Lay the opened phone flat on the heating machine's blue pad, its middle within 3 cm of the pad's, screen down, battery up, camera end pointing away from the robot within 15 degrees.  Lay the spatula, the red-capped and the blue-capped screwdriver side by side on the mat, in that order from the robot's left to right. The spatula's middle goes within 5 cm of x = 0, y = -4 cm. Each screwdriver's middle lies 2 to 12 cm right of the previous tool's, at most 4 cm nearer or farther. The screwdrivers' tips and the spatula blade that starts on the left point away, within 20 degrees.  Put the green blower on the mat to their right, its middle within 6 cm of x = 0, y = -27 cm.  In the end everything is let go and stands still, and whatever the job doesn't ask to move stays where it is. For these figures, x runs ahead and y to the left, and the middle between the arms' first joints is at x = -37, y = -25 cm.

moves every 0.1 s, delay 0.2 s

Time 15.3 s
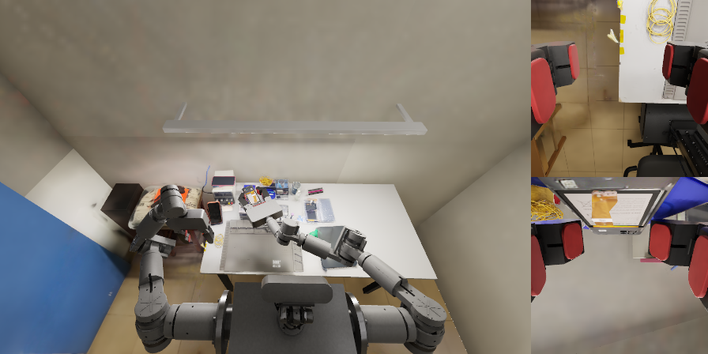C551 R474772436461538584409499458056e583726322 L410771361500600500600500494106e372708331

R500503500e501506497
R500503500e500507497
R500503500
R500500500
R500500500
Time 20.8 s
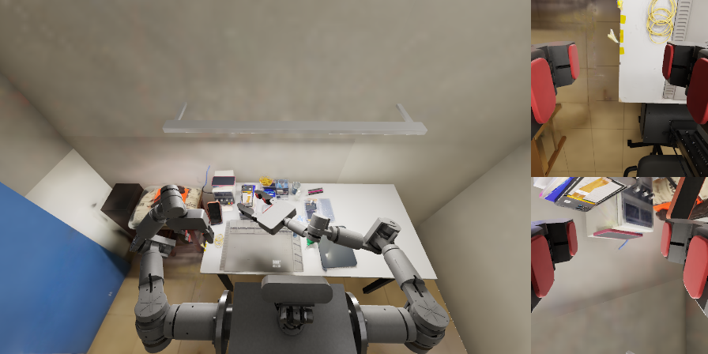C551 R477749410431537562431495428106e619716333 L410771361500600500600500494106e372708331

R505492499
hold
hold
hold
R499499501501500500500e498499500
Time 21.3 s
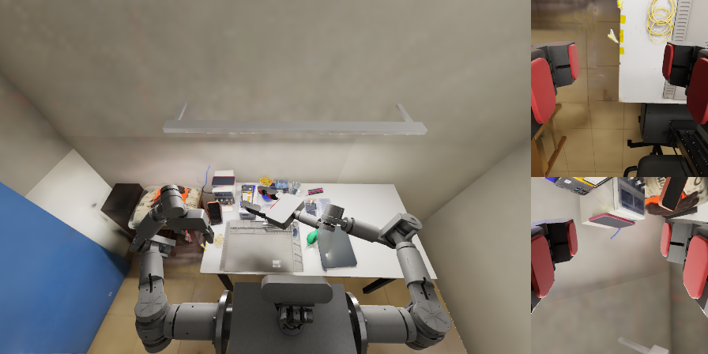C551 R481742409427537558436494423106e629706335 L410771361500600500600500494106e372708331

R497496504504499500500e499496501
R495491507508498500500e499491502
R492487509511497500500e499486502
R490485508513494499500e499482503
R489484506516492498500e501478503
R489486501518490497500e500474502
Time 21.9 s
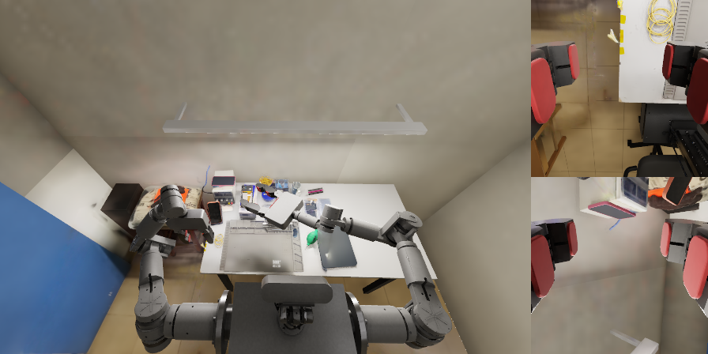C551 R478738411425529559440505420106e630701335 L410771361500600500600500494106e372708331

R489493494518486494500e501471501
R493502488518484491500e501469500
R500513482517482489500e501467499
R509526478516481486500e501465498
R522539478514481482500e501465496
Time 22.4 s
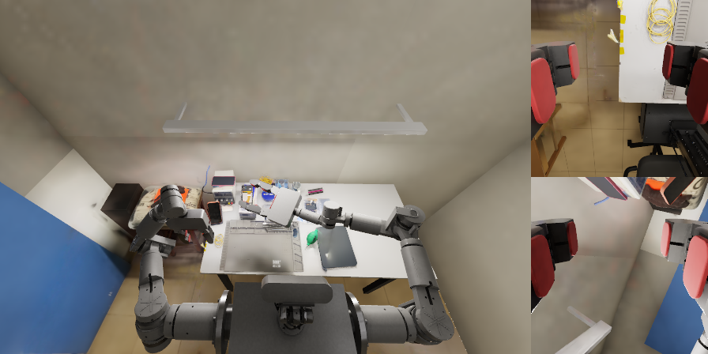C551 R474738408414523546464538415106e630687335 L410771361500600500600500494106e372708331

R538550482512481478500e500464494
R553554486509483476500e501465493
R567557492506486475500e501468492
R577553498504489475500e500471491
R582545504503492475500e500473491
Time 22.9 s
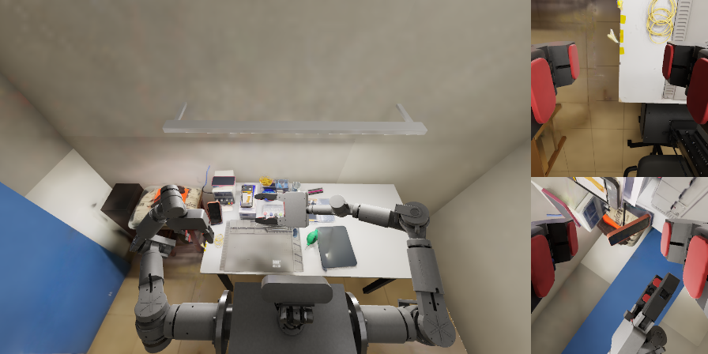C551 R496764399417550524511557419106e631670333 L410771361500600500600500494106e372708331

R581536506502494477500e500477491
R573526507501496481500e500481493
R556516506501498486500e500486494
R533508504500499492500e500492496
R513503501e500497499
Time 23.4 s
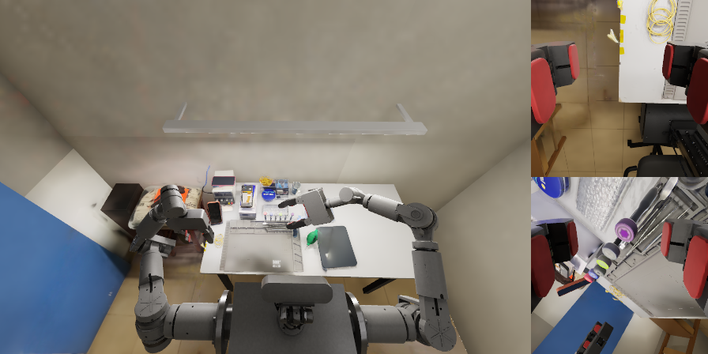C551 R535781401439577519539550423106e631659329 L410771361500600500600500494106e372708331

R502501499
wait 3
L501500500e500500500
L506500501500503499500e501500501
L512501503499506497500e502500502
L518502505499509496500e503499502
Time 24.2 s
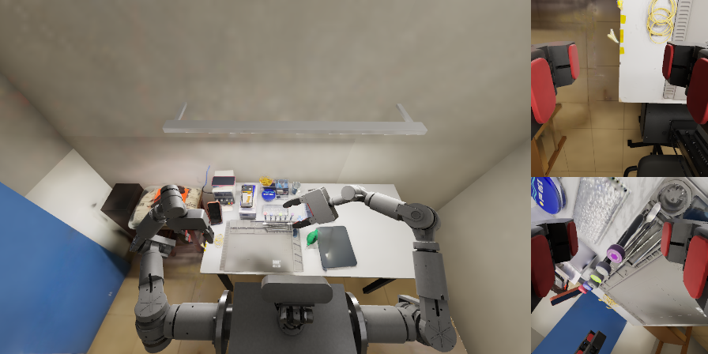C551 R538781401441578519540549422106e630658328 L410771361501600500600499493106e372708332

L523502507500511495500e504499503
L528501508500514493500e505499504
L533500509500516492500e507498505
L537500510501517492500e508497506
L539500512501518491500e508497506
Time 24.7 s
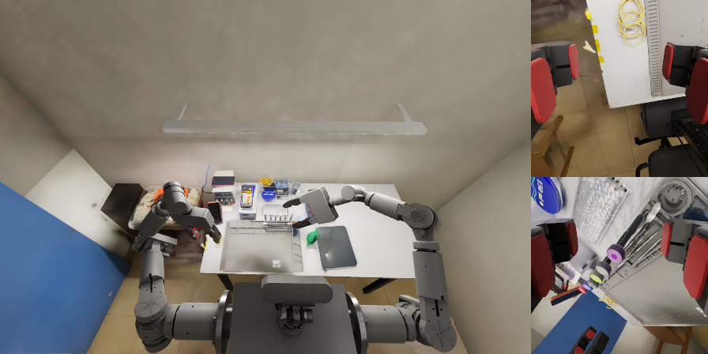C551 R538781401441578519540549422106e630658328 L423772365511599498595489471106e374707333

L541499513502519490500e509497506
L543497515504520490500e510497506
L545496516505521490500e510496507
L545496517505521489500e511495507
L544495519506520489500e511496506
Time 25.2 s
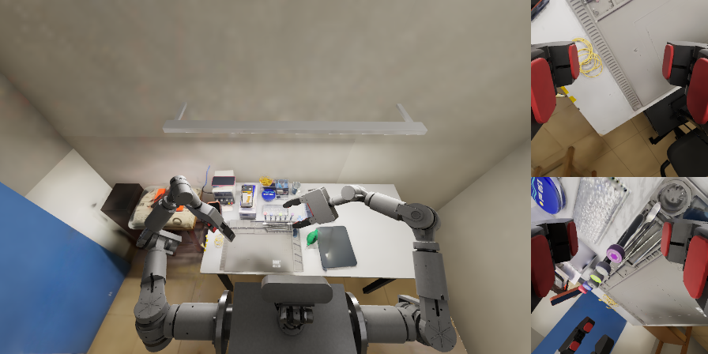C551 R538781401441578519540549422106e630658328 L447771372529596495572475436106e380705336

L544494520508520490500e511496506
L543493520509520490500e511495506
L541492521510519490500e510496505
L538492522510517491500e510496505
L536492522511516492500e510495505
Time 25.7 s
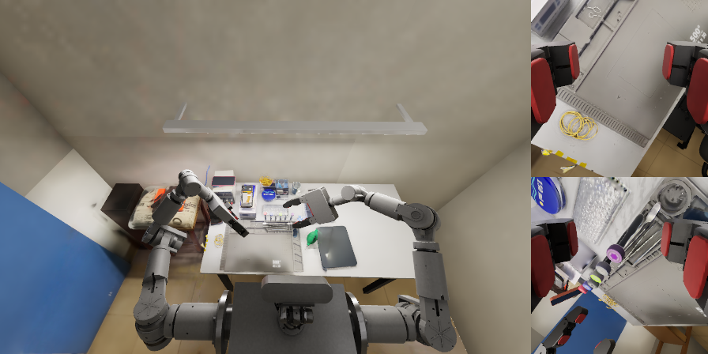C551 R538781401441578519540549422106e630658328 L467768381543590496542476413106e385703339

L533492522511515492500e509496504
L530493521511514493500e509496504
L527494520510512494500e509496504
L523494519510510495500e508496503
L519494517509509496500e507497503
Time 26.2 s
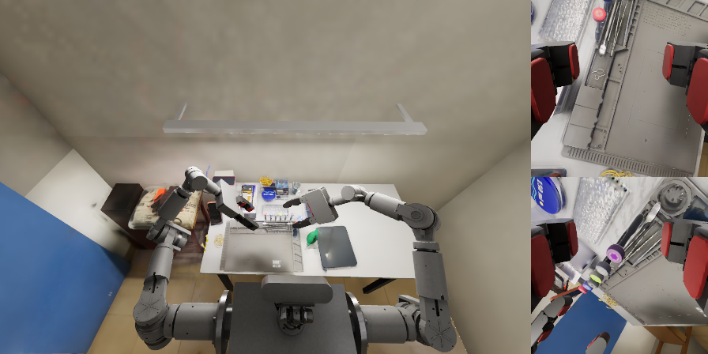C551 R538781401441578519540549422106e630658328 L484764392554584499515490402106e389701341

L516495515508508496500e507497503
L513496512506506497500e505497502
L509498509504504498500e504497502
L505499505503502499500e502499501
L502499502e501500500
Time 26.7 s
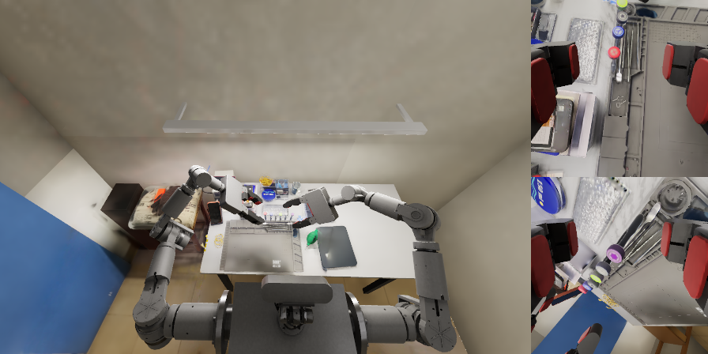C551 R538781401441578519540549422106e630658328 L491762399560580502502502400106e392700342

hold
hold
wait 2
L507522504e506510501
L517564510e515530499
L518575507e517535498
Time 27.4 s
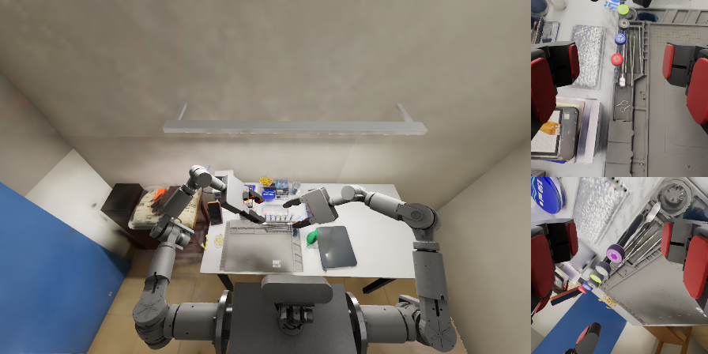C551 R538781401441578519540549422106e630658328 L493764400560580504501504400106e393702342

L509541502e510519499
L503509500
hold
hold
hold
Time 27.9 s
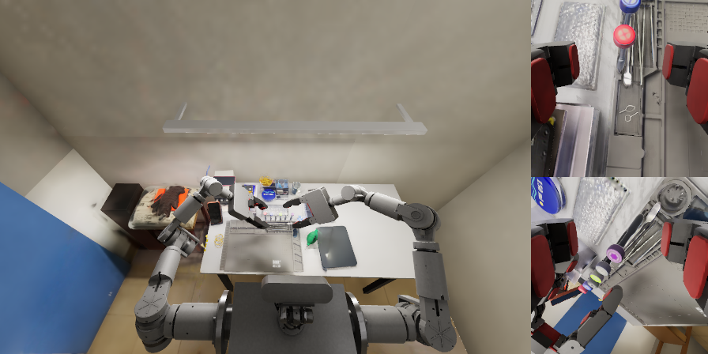C551 R538781401441578519540549422106e630658328 L497784402560580503501503400106e396711341

L500500500500500500460
L500500500500500500460
L500500500500500500460
L500500500500500500460
L500500500500500500490
L500500500500500500474
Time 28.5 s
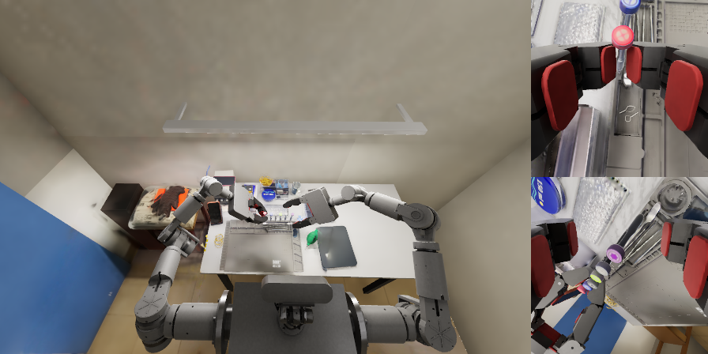C551 R538781401441578519540549422106e630658328 L497784402560580503501503400028e396711341

hold
hold
hold
hold
hold
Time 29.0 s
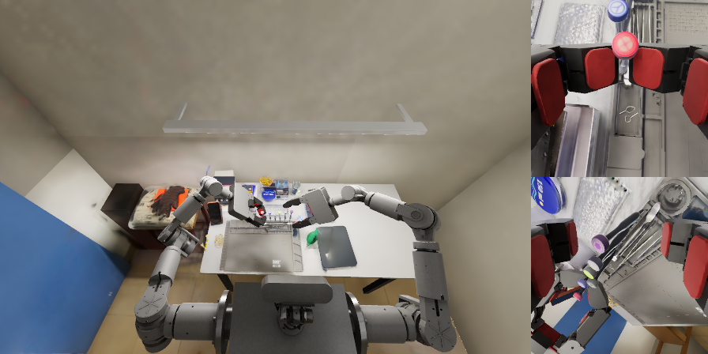C551 R538781401441578519540549422106e630658328 L497784402560580503501503400002e397711341

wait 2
L501500500
L503499500
L504498500
L505497501
L504495501
L503492500
L500485499e506497502
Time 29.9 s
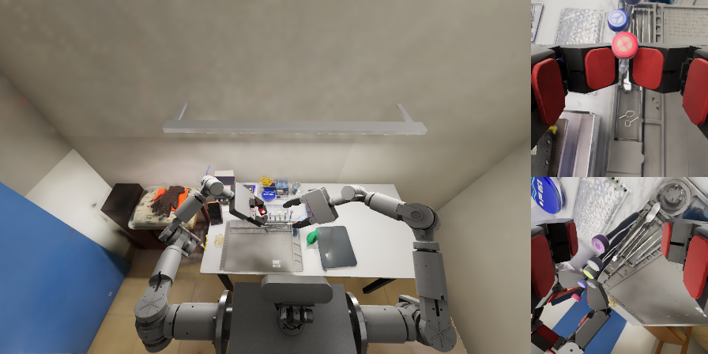C551 R538781401441578519540549422106e630658328 L500782402560580503501503400002e398710342

L497478499e505495502
L495463494
L494450489
L497467493
L499491498
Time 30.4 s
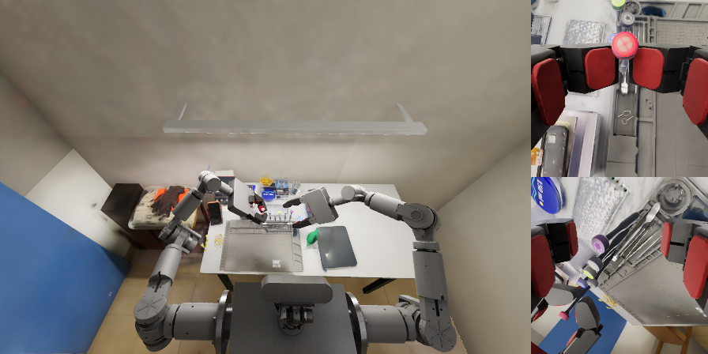C551 R538781401441578519540549422106e630658328 L498767399560580503501503400002e398707342

hold
hold
hold
L500503495501503502499e503499501
L499512483504511506499e507500502
L498522468509522511499e511502502
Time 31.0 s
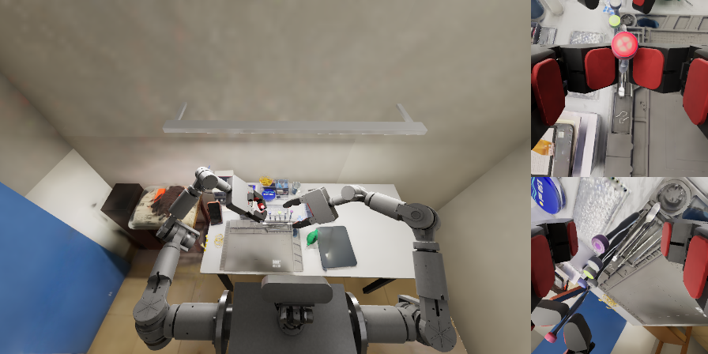C551 R538781401441578519540549422106e630658328 L498765399559580503500504400002e398704343

L495529456513532515499e515504503
L489533450515539518499e519505503
L483533450516544519499e522506503
L478528455516547519499e523506502
L475522462516548519499e524506501
